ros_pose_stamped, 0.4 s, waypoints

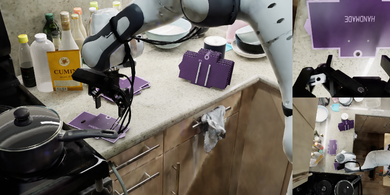R 673 68 29, -2 2 -100, 94 33 -1, 88. Camera -243 638 764, 66 -52 -54, -62 -78 0
pose: {position: {x: 0.6725, y: 0.0679, z: 0.0291}, orientation: {x: -0.578, y: -0.816, z: -0.002, w: 0.015}}
gripper: {position: 0.0884}

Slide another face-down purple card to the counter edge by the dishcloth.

pose: {position: {x: 0.6797, y: 0.0672, z: 0.0038}, orientation: {x: -0.574, y: -0.819, z: 0.002, w: 0.000}}
gripper: {position: 0.0883}
